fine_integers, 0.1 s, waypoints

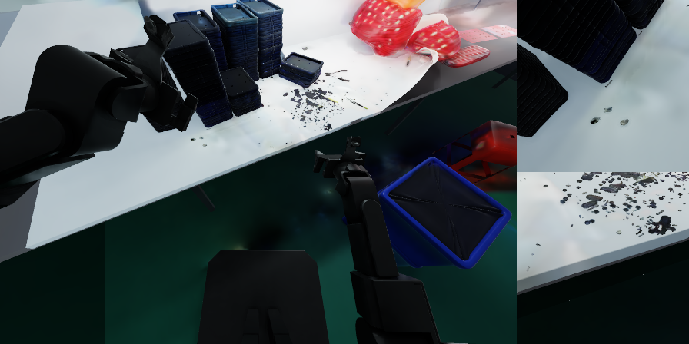R 549 -221 122, 93 2 -38, 2 -100 0, 99. L 531 212 347, 79 -2 -61, -33 -86 -39, 99. Base. Camera 218 26 566, 50 0 -86, 0 -100 0
54929,-22064,12206,-25998,-272,-17512,9888,53140,21195,34654,-25497,7127,-12555,9906,0,0,0

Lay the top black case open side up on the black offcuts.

54928,-22072,12191,-25992,-266,-17548,9887,53117,21167,34596,-25485,7109,-12583,9906,1175,-1005,92
